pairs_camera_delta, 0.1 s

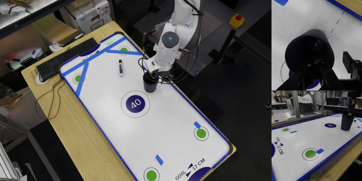R 125 -55 1128, -3 42 91, 91 38 -15, 34. Camera 1188, -2 -45 -89

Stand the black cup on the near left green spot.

position x=-6 y=+12 z=+10 rotation rx=+0.2 ry=-0.9 rz=+1.5 grip=-34
